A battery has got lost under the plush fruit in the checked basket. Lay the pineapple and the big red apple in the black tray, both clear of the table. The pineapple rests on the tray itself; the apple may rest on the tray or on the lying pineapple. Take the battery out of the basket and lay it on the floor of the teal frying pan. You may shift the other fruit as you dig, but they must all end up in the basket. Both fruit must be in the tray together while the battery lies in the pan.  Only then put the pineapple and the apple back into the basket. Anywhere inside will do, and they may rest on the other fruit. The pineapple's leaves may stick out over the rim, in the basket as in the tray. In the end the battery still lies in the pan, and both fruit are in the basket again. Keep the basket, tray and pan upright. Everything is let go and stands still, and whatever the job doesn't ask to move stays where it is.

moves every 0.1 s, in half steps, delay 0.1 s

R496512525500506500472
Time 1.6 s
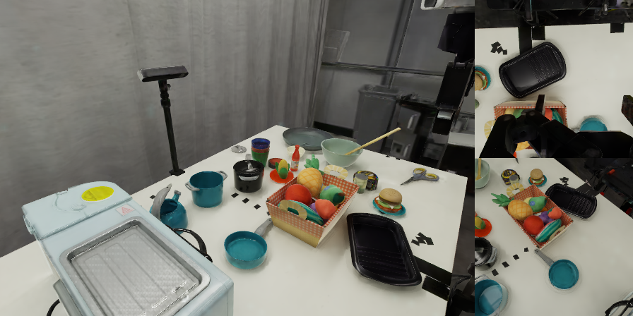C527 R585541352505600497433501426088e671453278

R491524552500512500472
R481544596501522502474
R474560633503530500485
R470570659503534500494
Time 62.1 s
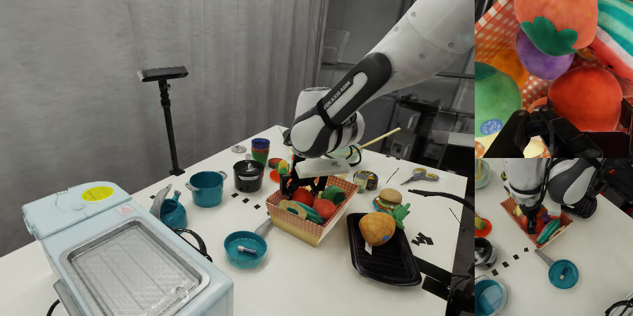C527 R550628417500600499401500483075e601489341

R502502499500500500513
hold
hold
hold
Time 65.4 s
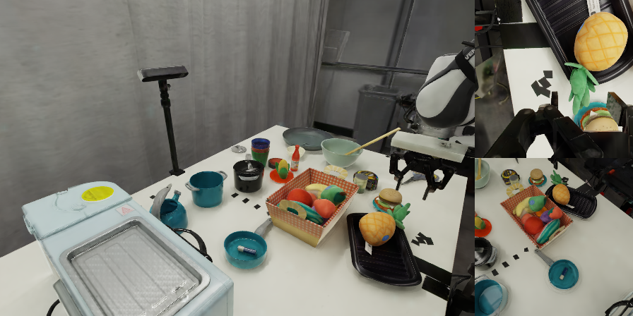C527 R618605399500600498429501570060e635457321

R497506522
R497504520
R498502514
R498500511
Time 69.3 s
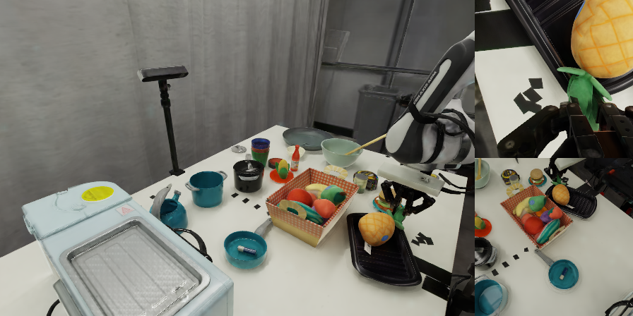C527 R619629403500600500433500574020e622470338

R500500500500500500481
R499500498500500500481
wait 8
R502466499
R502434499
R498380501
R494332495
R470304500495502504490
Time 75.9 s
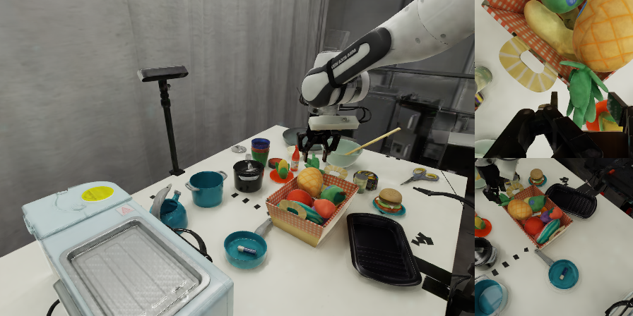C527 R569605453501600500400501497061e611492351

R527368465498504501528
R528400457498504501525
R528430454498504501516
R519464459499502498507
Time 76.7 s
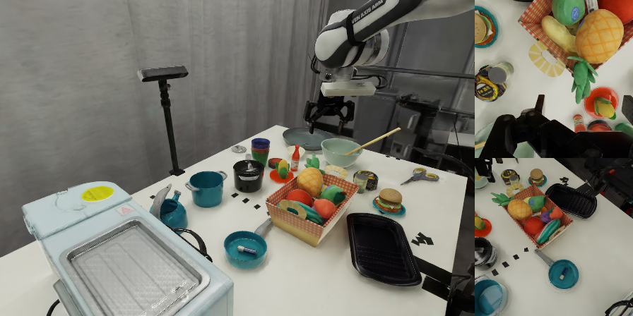C527 R573585450500600499400500497089e615480345

R503500483
R502496486
R500496490
R500496497
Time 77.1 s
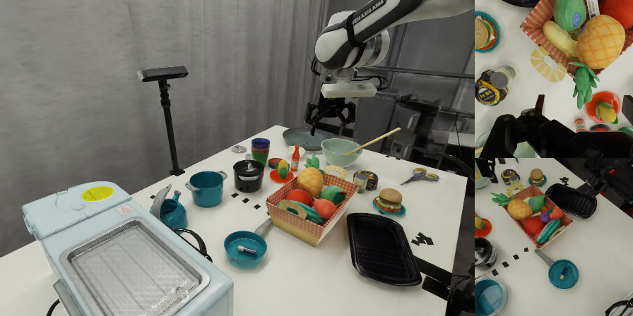C527 R573585447501600498400501498089e615479344

hold
R499502506
R499504506
R498504504
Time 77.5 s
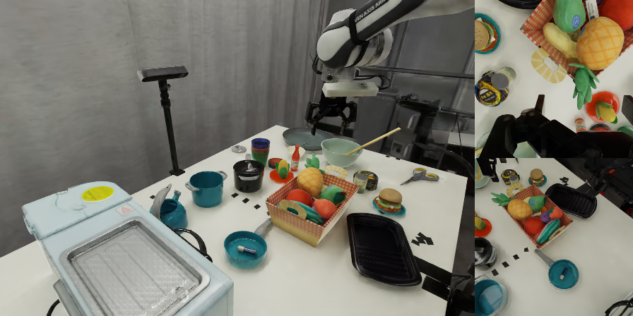C527 R573585447501600499400501498089e615478343

R498502504
R498502504
R497502502
R497502502
R497502502
R498502504
R498502504
R498502504
R498502504
R498502504
R498502504
R498502504
R498502504
R498502504
hold
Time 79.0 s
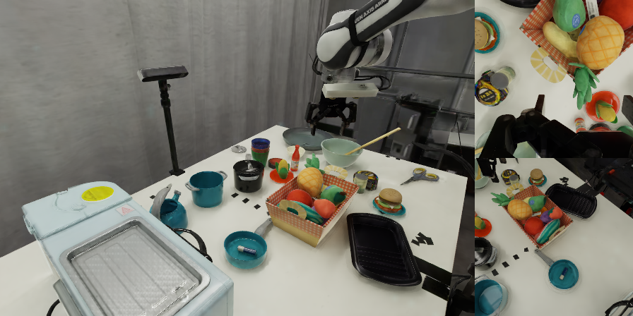C527 R573585448501600500400501498089e615478343

hold
hold
hold
hold
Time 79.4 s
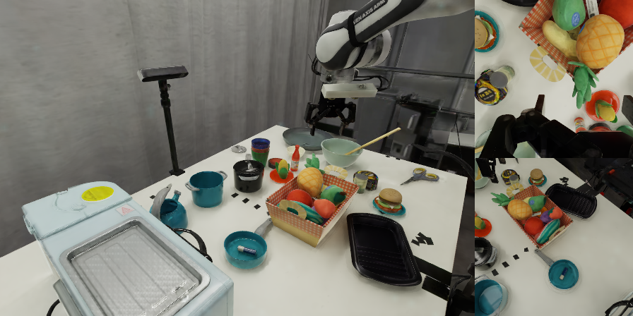C527 R573585448501600500400501498089e615479343

hold
hold
hold
hold
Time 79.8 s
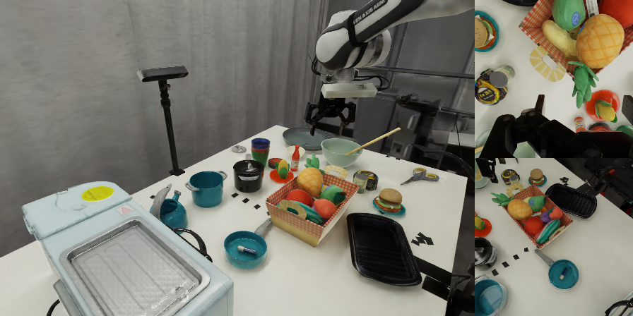C527 R573585448501600500400501498089e615479343

done
